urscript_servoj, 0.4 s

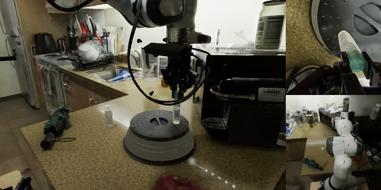R joints 0 10 -13 -107 2 116 -14, 590 -122 183, -1 0 -100, -3 100 0, 23. Camera 101 -495 409, 62 70 -34, 74 -67 -2
servoj([0.0005, 0.1710, -0.2195, -1.8625, 0.0412, 2.0308, -0.2484])
rq_move(189)

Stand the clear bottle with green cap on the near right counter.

servoj([0.0010, 0.1569, -0.2196, -1.8778, 0.0389, 2.0324, -0.2474])
rq_move(254)
